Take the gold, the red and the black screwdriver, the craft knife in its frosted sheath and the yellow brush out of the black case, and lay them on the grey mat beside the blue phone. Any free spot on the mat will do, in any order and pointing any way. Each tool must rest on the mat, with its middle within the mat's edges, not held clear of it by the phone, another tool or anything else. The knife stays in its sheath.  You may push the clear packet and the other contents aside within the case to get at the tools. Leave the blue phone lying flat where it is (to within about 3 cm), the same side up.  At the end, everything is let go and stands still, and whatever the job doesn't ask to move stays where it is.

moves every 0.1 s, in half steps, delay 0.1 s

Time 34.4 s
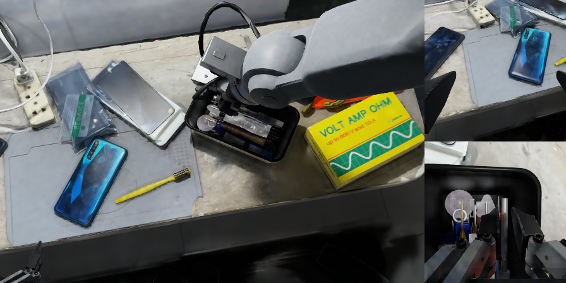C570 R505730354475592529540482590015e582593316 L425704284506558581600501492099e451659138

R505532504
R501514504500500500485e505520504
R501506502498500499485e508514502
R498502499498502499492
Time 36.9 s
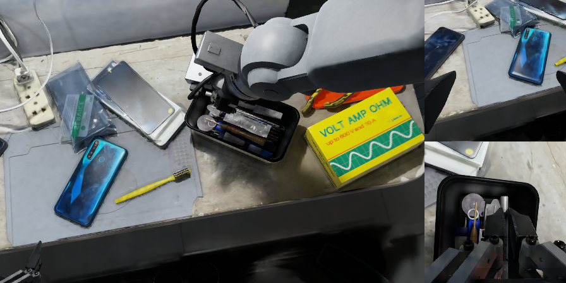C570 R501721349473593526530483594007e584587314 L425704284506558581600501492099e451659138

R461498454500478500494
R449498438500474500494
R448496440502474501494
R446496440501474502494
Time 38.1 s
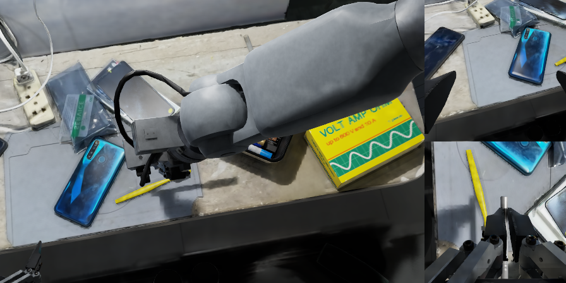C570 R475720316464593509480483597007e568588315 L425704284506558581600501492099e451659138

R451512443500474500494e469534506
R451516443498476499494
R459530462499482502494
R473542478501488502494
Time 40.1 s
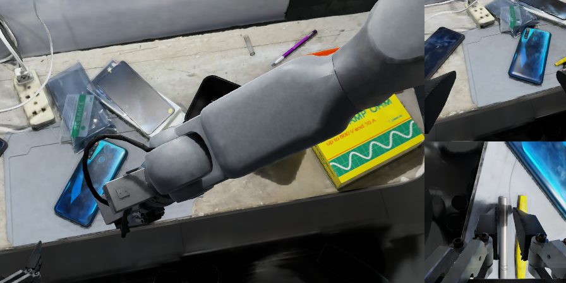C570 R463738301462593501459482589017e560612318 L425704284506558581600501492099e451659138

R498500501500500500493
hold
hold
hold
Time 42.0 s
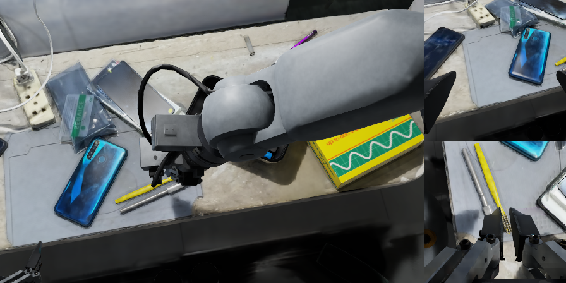C570 R483720315463593507495491599011e582594316 L425704284506558581600501492099e451659138

R546504527498516499500
R554504529494520500500e530478490
R569506542494524498500e533470486
R548502530499516498500
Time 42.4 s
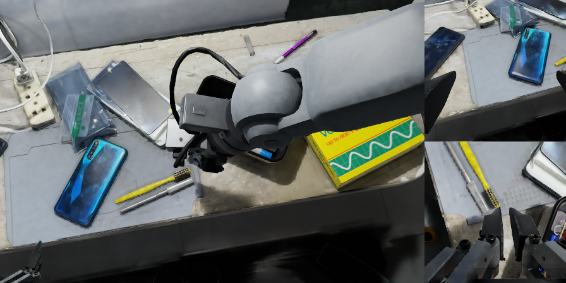C570 R493720321464593509509494599011e588591314 L425704284506558581600501492099e451659138

R548504528498516499500
R552502529496520501500e526482488
R559504535494522498500e524478488
R548502530497516497500
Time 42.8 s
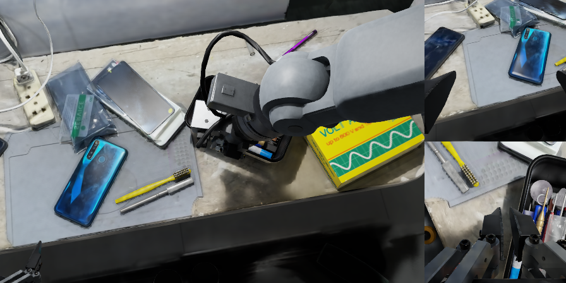C570 R503721327466593511521497598011e594588312 L425704284506558581600501492099e451659138

R538502527498516499500
R532502521498514499500
R528502518498512499500e504486495
R523500515498510499500e497482495
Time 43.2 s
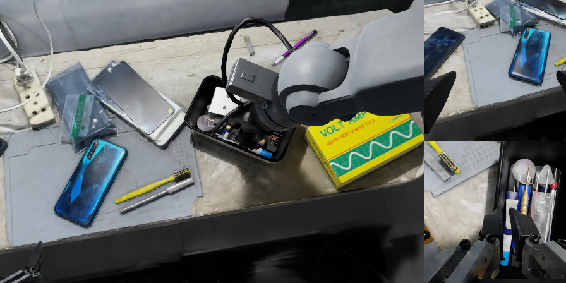C570 R509722331467594512531499595011e597587311 L425704284506558581600501492099e451659138

R519500514498508499500
R516500511498508499500
R516500511500508500500
R516500511500506500500
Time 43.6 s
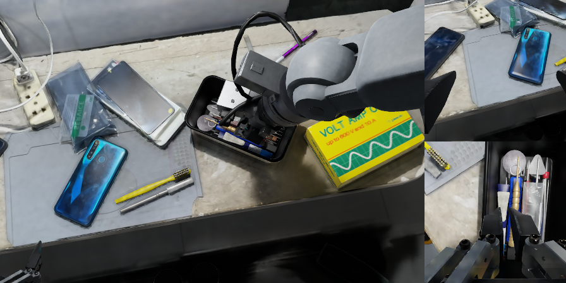C570 R513722333468594513536500593011e597585310 L425704284506558581600501492099e451659138

R514500508498506499500e495486496
R511500507e490484497
R508500508
R505500504
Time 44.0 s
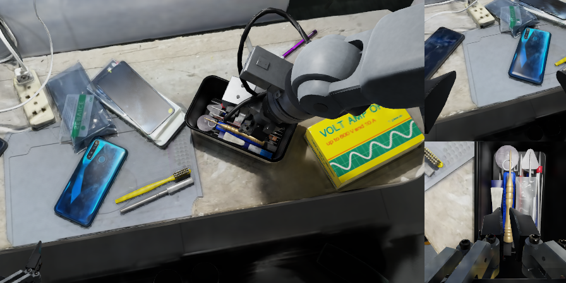C570 R515722334469594513539500592011e597584310 L425704284506558581600501492099e451659138

hold
hold
R501522502500502500500
R501546502500504500500
R504552499
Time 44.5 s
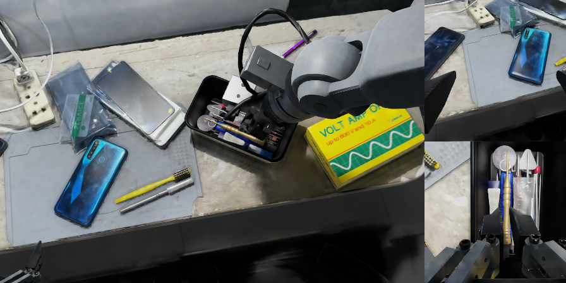C570 R514724335468594513539500592011e596585310 L425704284506558581600501492099e451659138

R504540499
R507520512
R513508522
R514502531
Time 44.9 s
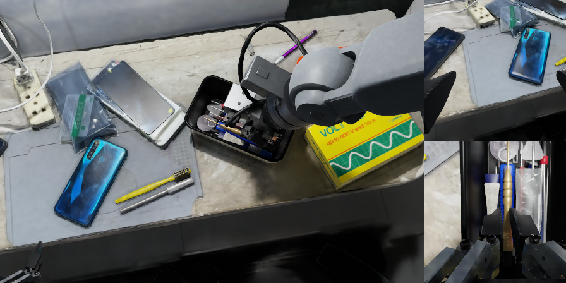C570 R515731336469594513540501592011e595589312 L425704284506558581600501492099e451659138

R518502534
R518502534
R516502531
R496488522
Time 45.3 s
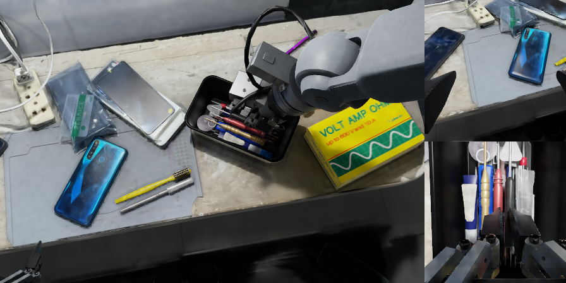C570 R518731342468594513540500592011e595589312 L425704284506558581600501492099e451659138

R475474514
R459476514
R460490516
R472500513
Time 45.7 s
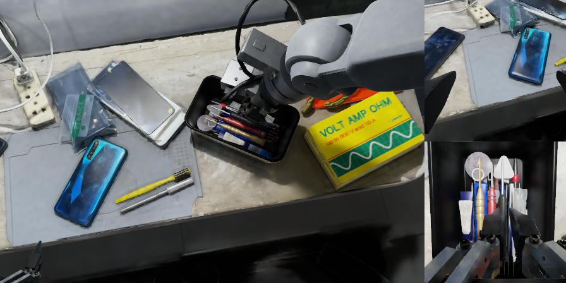C570 R513727345469594514540500592011e592588313 L425704284506558581600501492099e451659138

R478502506
R481500507
R486502506
R488502505
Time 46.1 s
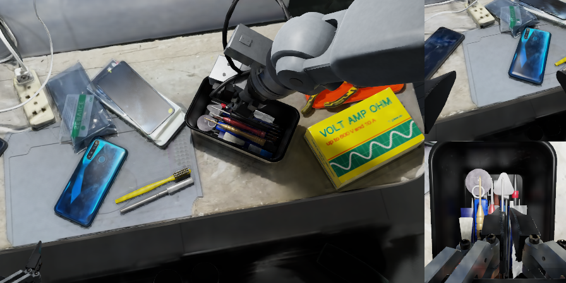C570 R509728347469594514540500592011e589589314 L425704284506558581600501492099e451659138

R487500503
R487500503
R486500505
R493502502
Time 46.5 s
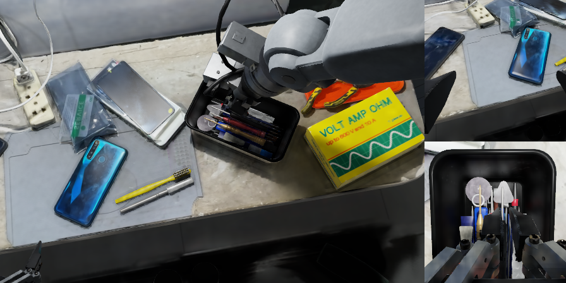C570 R506728348469594514540500592011e587590314 L425704284506558581600501492099e451659138

hold
hold
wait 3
R494520500
R489538501
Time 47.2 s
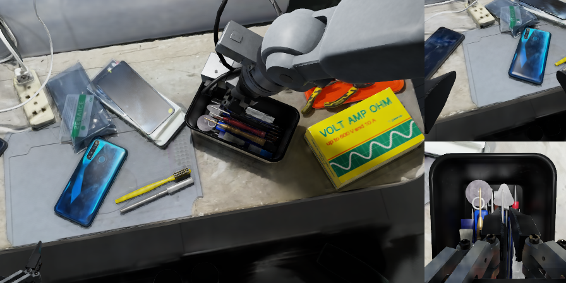C570 R506728348469594514540500592011e586591315 L425704284506558581600501492099e451659138

R491540502
R495528505
R498514506502498501489
R499506502502498501489
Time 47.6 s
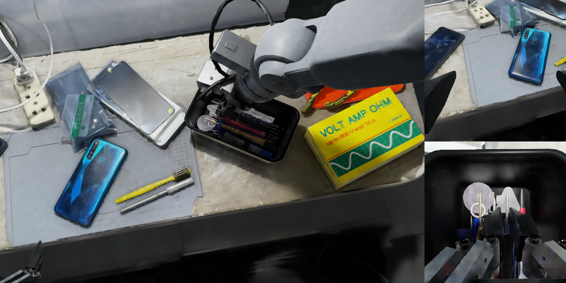C570 R504734348469594513540501592008e584595316 L425704284506558581600501492099e451659138

R501500502500500500495
hold
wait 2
R502480501
R502458501
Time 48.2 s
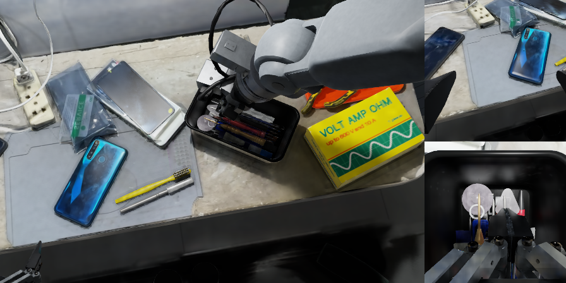C570 R504734348468594513540501592002e584595316 L425704284506558581600501492099e451659138

R500428500
R496410499
R494440498
R496476499
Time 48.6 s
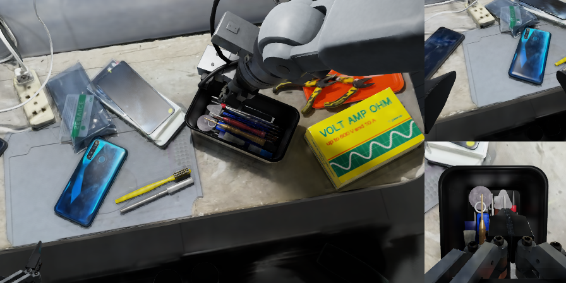C570 R504722349469594514540500592002e587587313 L425704284506558581600501492099e451659138

R500500494
hold
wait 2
R482500481500484500499
R464500465500470500499
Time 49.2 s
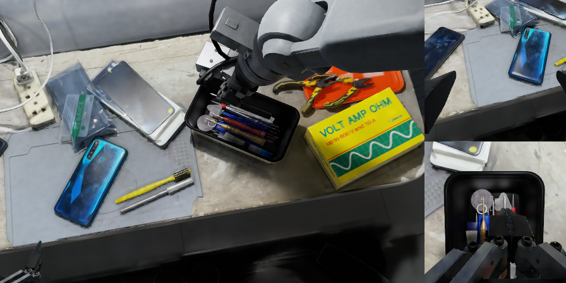C570 R503720347468594512536500593002e586585313 L425704284506558581600501492099e451659138

R450500457500466500499
R445498458502468501499
R455498469502478501499
R454498465500478500499
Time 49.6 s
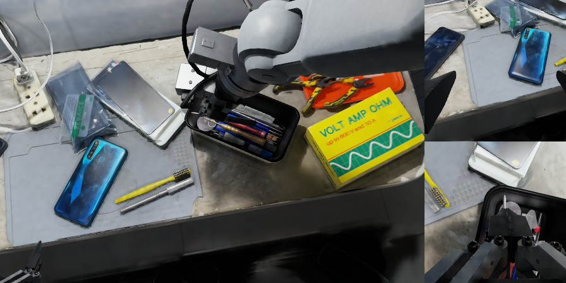C570 R495720339466594505517500599002e580585314 L425704284506558581600501492099e451659138

R447500459500472500499
R452498464502476501499e478514506
R454498465502478501499e484520506
R448500457499474502499
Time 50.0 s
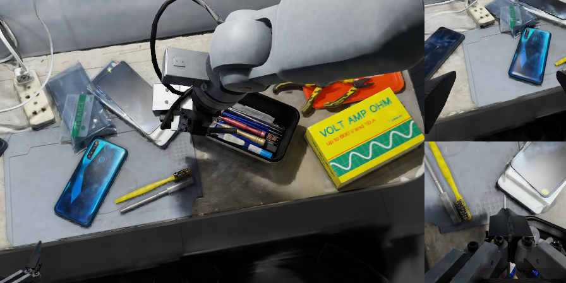C570 R486720332466594500500500600002e573586314 L425704284506558581600501492099e451659138

R450498462499476502499
R452500464500478500499
R448502461502474501499e469526506
R450502463501476502499e481532507
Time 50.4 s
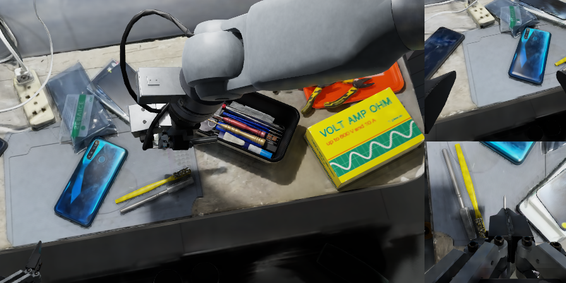C570 R477721323467594494482500598002e567588315 L425704284506558581600501492099e451659138

R456518465499478502499
R455534467500474500499
R462534471500478500499e471550507
R482538491500486500499e495558511
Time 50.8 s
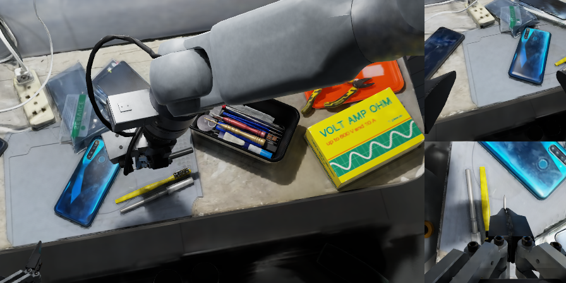C570 R468725315468594488465500594002e560594315 L425704284506558581600501492099e451659138

R488538497499492502499
R490536499499494502499
R492530498e503544505
R498522501500496500499e513544506
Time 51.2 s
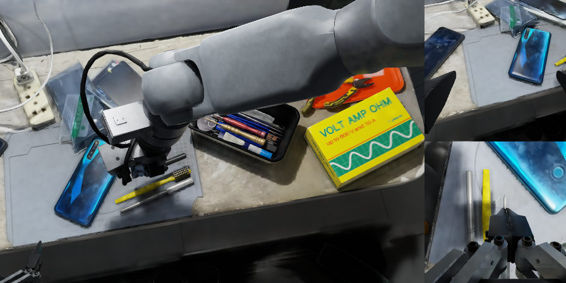C570 R466732314469594486459500591002e559603317 L425704284506558581600501492099e451659138

R496516499
R495512503
R497514503
R497514503e510530503
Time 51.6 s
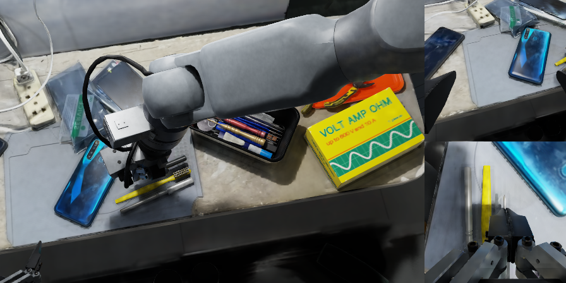C570 R466735314469594485458501591002e561609318 L425704284506558581600501492099e451659138

R499514504e512532503
R496512501
R497506503
R499504504502502501514
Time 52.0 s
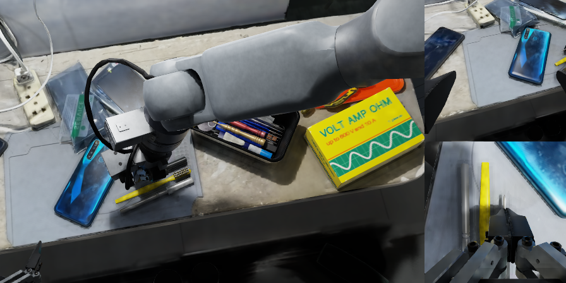C570 R466738314469594485458501591002e562613318 L425704284506558581600501492099e451659138

R498504501502500501509
R499502498500500500506
Re504510501
Re504510501
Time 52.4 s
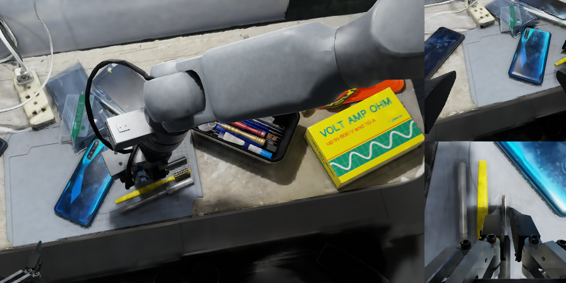C570 R466738314469594486458500591010e562613318 L425704284506558581600501492099e451659138

hold
hold
hold
R499474502500502500500
R499448502500504500500
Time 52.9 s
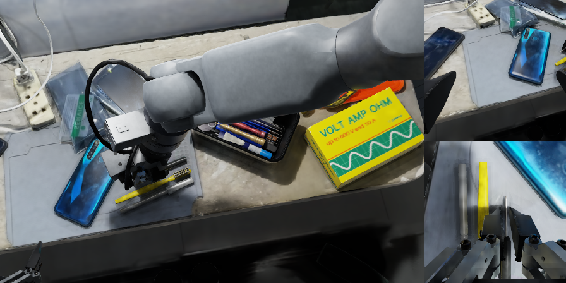C570 R466737314469594486459500591010e564612318 L425704284506558581600501492099e451659138

R508420510500518500500
R519410515500532500500
R536432527501532502500
R546458529501528502500
